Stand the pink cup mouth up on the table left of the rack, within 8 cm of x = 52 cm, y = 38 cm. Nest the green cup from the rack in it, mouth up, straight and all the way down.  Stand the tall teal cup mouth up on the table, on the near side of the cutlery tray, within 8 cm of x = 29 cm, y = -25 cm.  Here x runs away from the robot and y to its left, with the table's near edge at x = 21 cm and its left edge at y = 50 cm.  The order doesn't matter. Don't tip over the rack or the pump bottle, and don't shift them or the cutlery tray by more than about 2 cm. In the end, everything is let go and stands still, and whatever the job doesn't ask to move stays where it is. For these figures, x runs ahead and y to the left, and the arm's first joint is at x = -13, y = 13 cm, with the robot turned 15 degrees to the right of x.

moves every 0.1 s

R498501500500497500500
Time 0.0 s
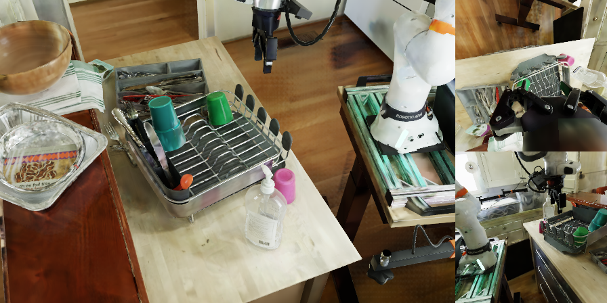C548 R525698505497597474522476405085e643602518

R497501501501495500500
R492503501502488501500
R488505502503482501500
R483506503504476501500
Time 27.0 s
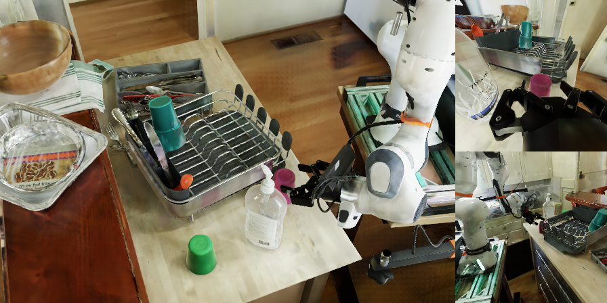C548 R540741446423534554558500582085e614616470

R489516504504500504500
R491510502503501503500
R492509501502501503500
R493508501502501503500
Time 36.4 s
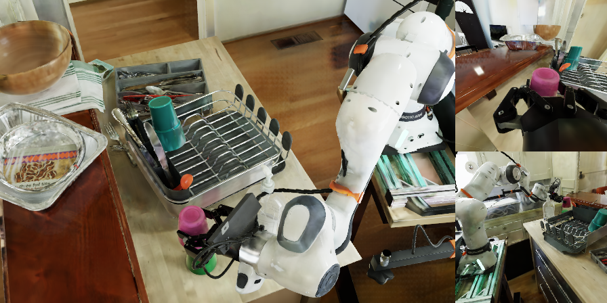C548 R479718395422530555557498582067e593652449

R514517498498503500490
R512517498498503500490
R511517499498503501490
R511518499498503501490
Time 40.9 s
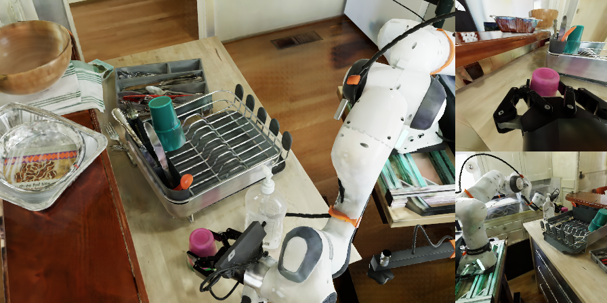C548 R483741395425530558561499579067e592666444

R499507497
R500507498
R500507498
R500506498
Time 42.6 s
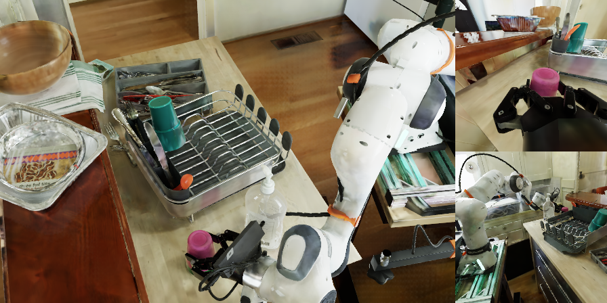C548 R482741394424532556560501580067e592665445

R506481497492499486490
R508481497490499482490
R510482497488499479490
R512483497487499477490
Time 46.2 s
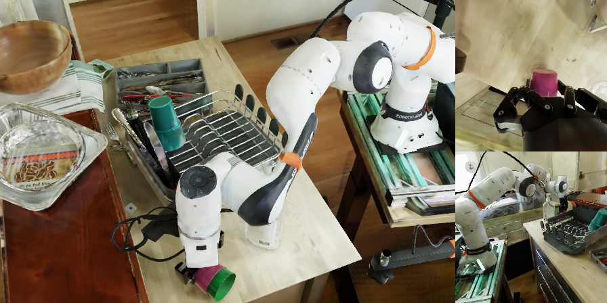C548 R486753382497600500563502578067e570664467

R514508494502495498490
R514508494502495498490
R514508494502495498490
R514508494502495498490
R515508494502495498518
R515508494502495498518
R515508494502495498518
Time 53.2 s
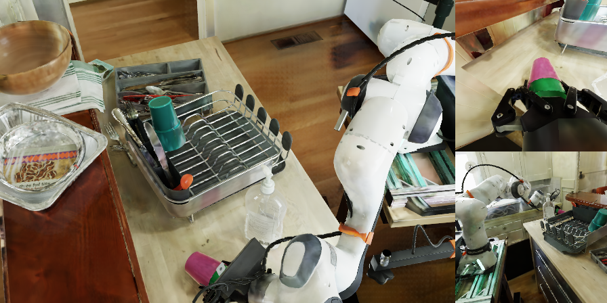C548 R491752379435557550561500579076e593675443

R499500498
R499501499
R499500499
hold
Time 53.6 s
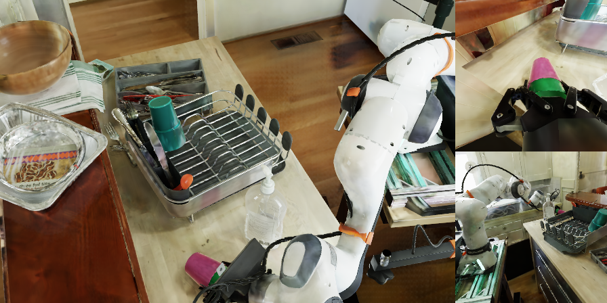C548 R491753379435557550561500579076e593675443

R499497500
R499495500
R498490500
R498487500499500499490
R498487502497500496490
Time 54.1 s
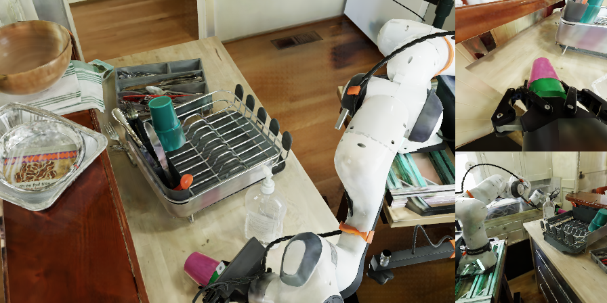C548 R491751378435557549560500580076e593674443

R498488503495500492490
R497491506492499487490
R497492507489499483490
R498491508487499480490
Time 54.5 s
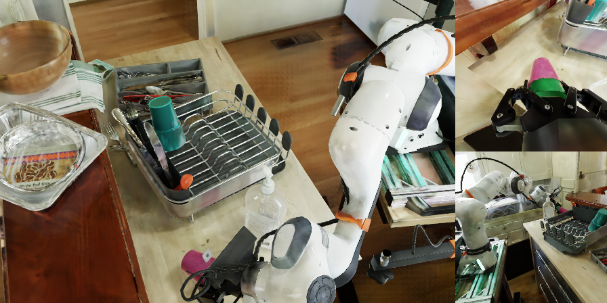C548 R489747379441568544559500581076e590666446

R500489508486499478490
R503488507486498477490
R505488506485498477490
R507490505485498477490
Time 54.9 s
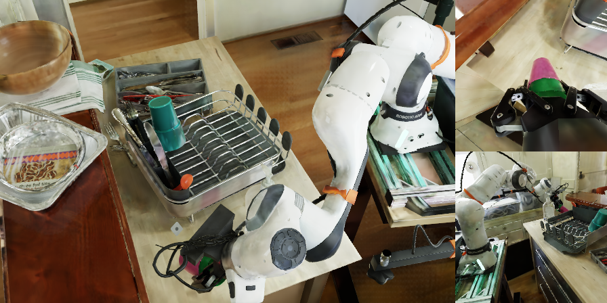C548 R488743380458585532558498581076e584657454

R508492505485498477490
R509494503485497477490
R510495502485497477490
R511496501485497477490
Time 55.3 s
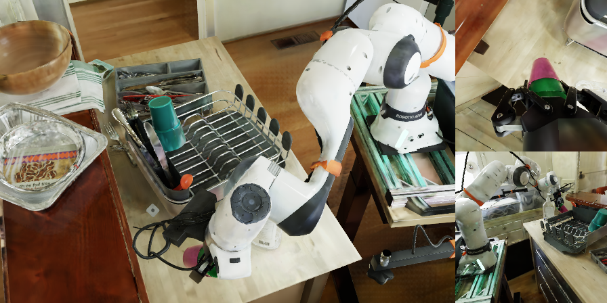C548 R490740382478596518556498583076e579653461

R512497500485498477490
R514498500485498477490
R515499500485498477490
R517500500486498476490
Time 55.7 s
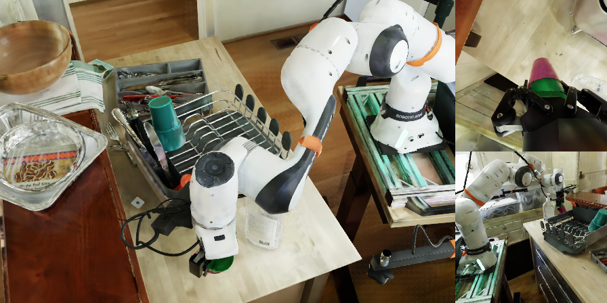C548 R494739382499600502553499585076e574652467

R518502499486497476490
R519505497485497475490
R518507495485498475490
R516508495485498477490
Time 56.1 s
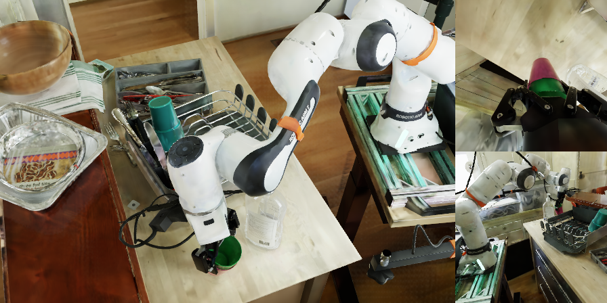C548 R500739382521597489551498586076e570654472

R513508494487499480490
R510507495488499483490
R508507495491499486490
R506507495492499488490
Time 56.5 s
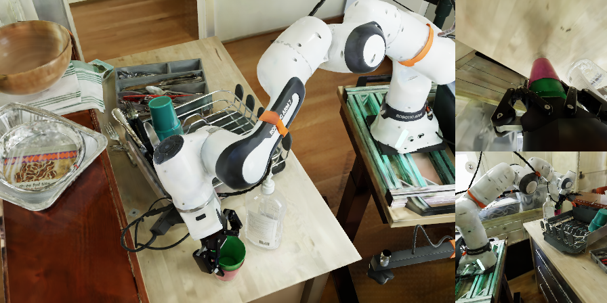C548 R504741382535591480550500587076e566658475

R504507496493499490490
R502507496495499492490
R499507498496500494490
R498504498497500495490
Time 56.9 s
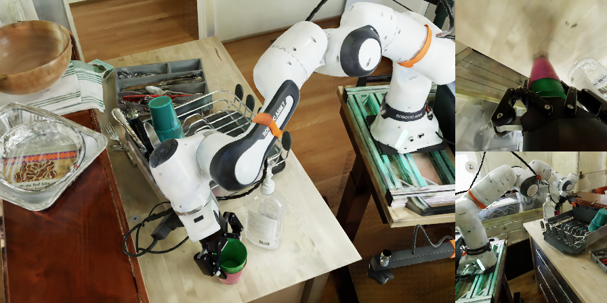C548 R505744381539589478549500587076e565661475

R498502498497500496490
R498500498498500496490
R498499499498500496490
R498499499498500496490
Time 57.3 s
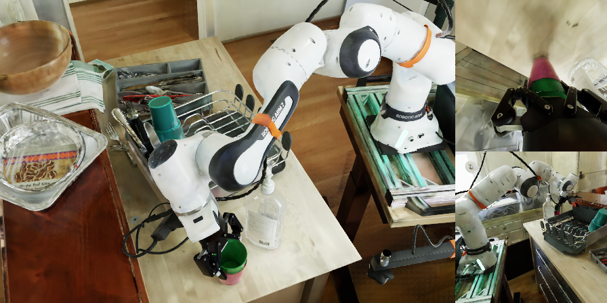C548 R506744381540589478549500587076e565662475

R498500499498500497490
R496500498498501498490
R494498498
R494498499
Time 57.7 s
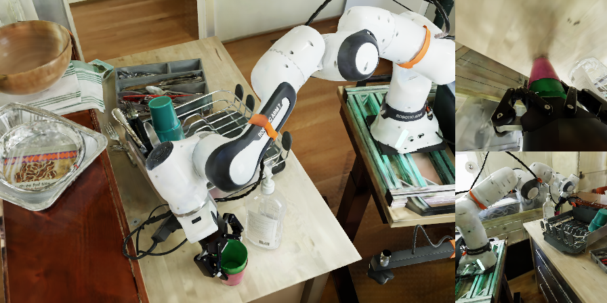C548 R506744381543587477549499587076e565664475

R495498499
R496498500
R498498500
R499498500
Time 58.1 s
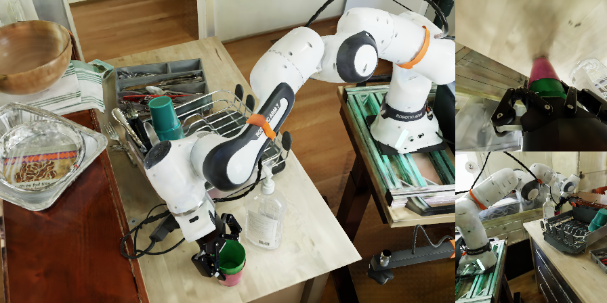C548 R505744381543587476550500587076e565665475

hold
hold
R500499500500499500514
R500499500500499500509
R500499501500500500509
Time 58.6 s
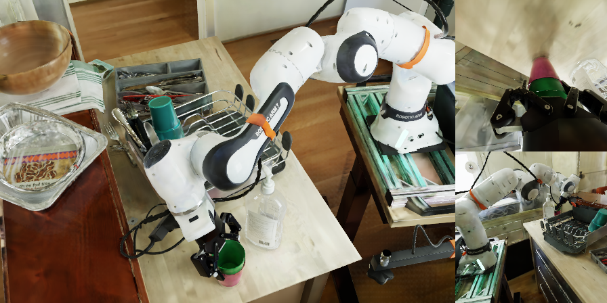C548 R505744380543587475549500587080e565665475

hold
hold
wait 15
R501493499
R501487499
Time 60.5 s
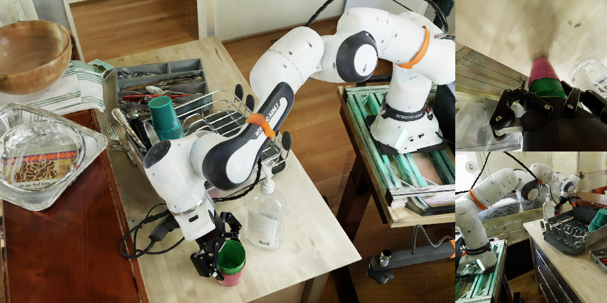C548 R505744381543587475549500587085e565664475

R501473499501500501500
R502461500
R498454504503501506500
R493453507505501511500
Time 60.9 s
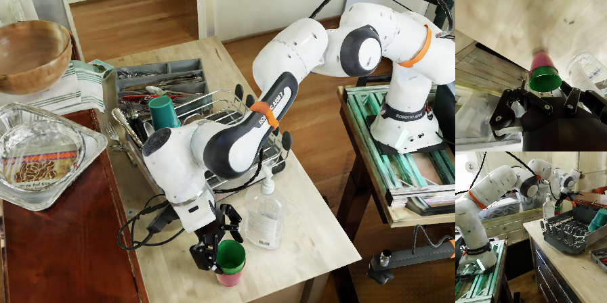C548 R504734380541588475549502587085e566659475

R486458514508502517500
R479466520510503522500
R474472528512503526500
R473476533513503527500
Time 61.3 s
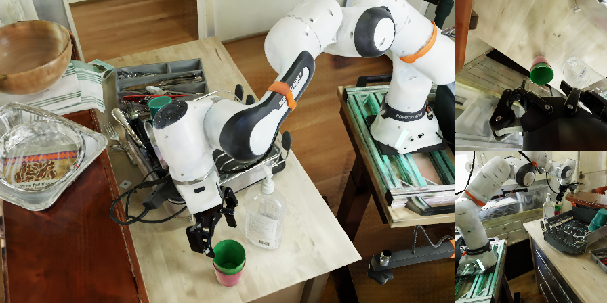C548 R499722384523595481550505586085e570647478

R476480541513503526500
R479483546512503524500
R483486546510502521500
R485488548509502520500
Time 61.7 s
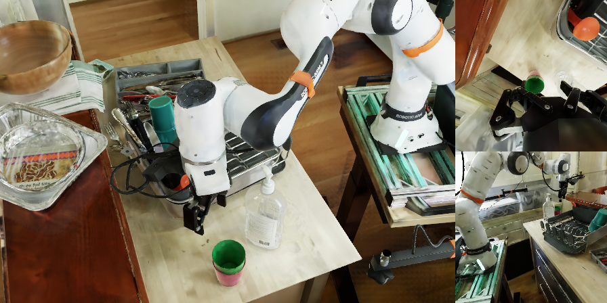C548 R492716395503600490551507586085e577634483

R485488549509501519500
R485488550509501520500
R491490536507501515500
R491489535506501515500
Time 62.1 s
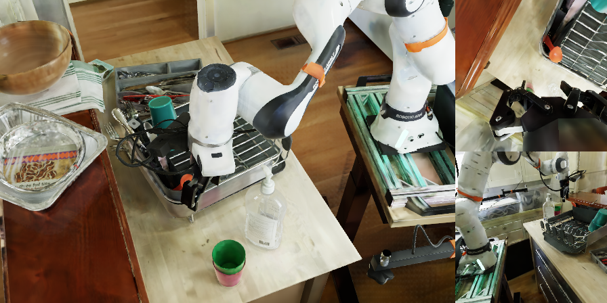C548 R488713409488599498552508585085e583624488

R490488536506500516500
R486487541507500519500
R490489530505500515500
R491488531506500515500
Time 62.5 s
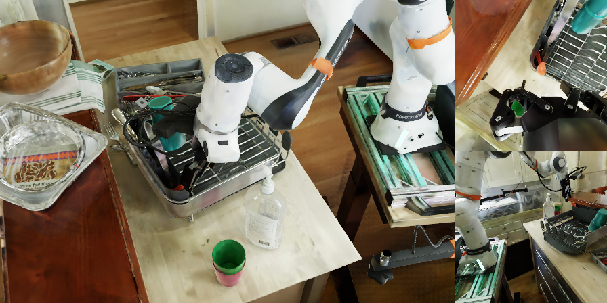C548 R484711420476597504551509585085e589619491

R489486532506500516500
R486485537507500518500
R490488527505499514500
R490487527505499515500
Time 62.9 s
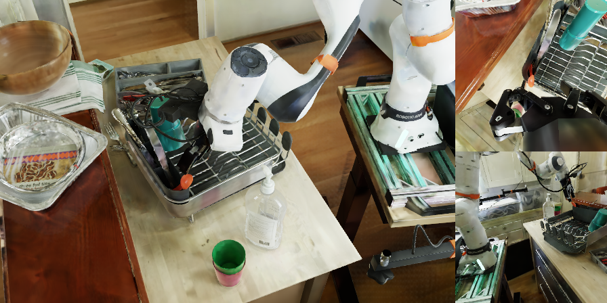C548 R481708430465593511551510585085e594615493

R489486529505499516500
R486484535506499518500
R491488524504499514500
R491489525504499515500
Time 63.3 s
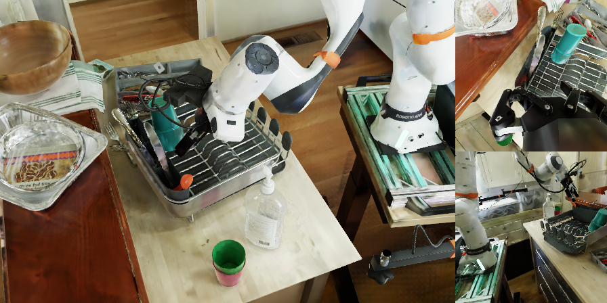C548 R477705442452586517551511585085e599611496

R490490527505498517500
R489491529506498517500
R490499531507498519500
R491505531507498520500
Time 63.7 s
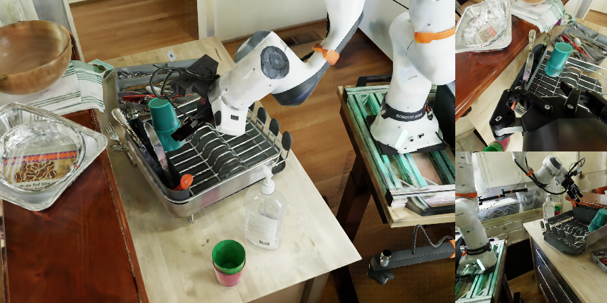C548 R472704455439575525550512586085e602610498

R494507521505498517500
R496513520506497517500
R495514521507497519500
R496512515505497517500
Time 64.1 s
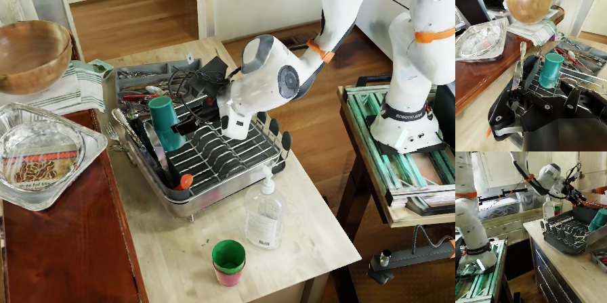C548 R471708466427561531548513587085e602609499

R495515518506497517500
R493514518506498517500
R492513515506498516500
R492514512506498515500
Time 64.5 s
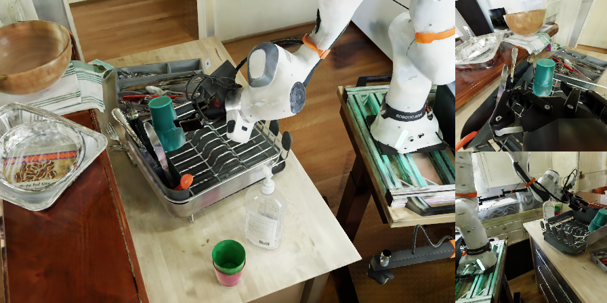C548 R470711475420549535547514587085e601610500

R491513507505498513500
R491512504504498512500
R491510500504497510500
R492509497503497509500
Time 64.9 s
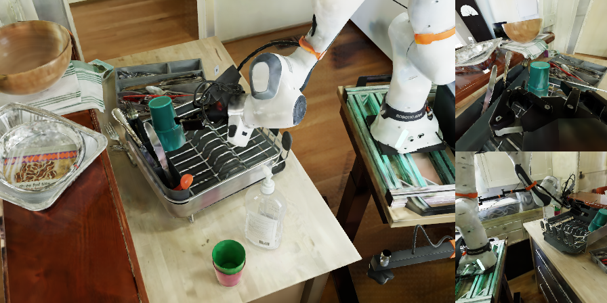C548 R469715482416537539546514587085e599611499

R492507495502497508500
R492506494502496507500
R492506493502496506500
R492507494502496506500
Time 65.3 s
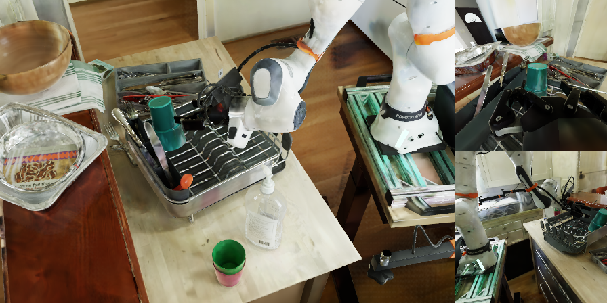C548 R469716484414533540546515588085e597612498

R493507493502496506500
R493506490501496505500
R494505488501496504500
R494503486500496503500
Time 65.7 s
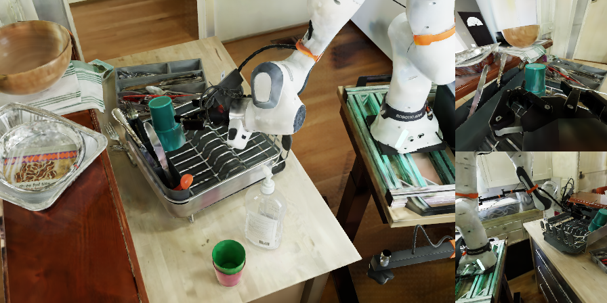C548 R468717486413529540546514588085e596612498

R494503485500496503500
R494503485500496502500
R494503486500496502500
R494503488500497502500
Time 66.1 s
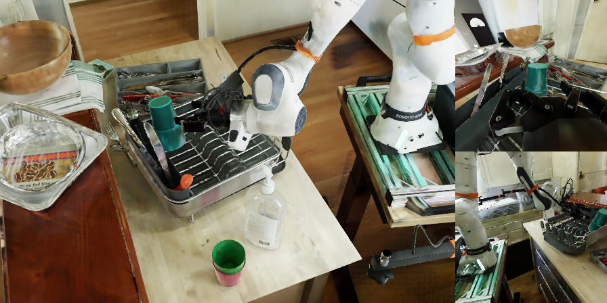C548 R468717484412528538544515589085e596613497

R494502492
R494501495
R495500498
R497500500
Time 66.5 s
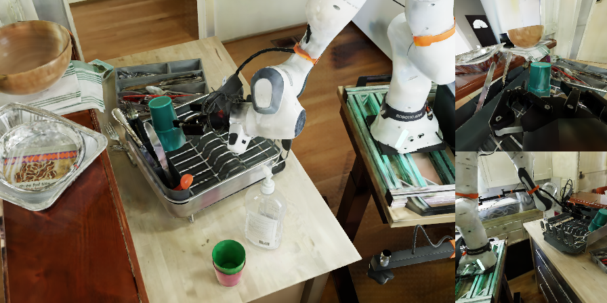C548 R467718482411527537542515589085e595614496

hold
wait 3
R497501501
R494503503
R485507506
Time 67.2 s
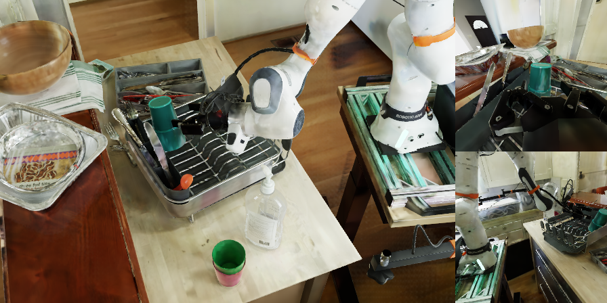C548 R466718483411527538542515589085e594614496

R478512509
R481511508
R479514508
R480513506
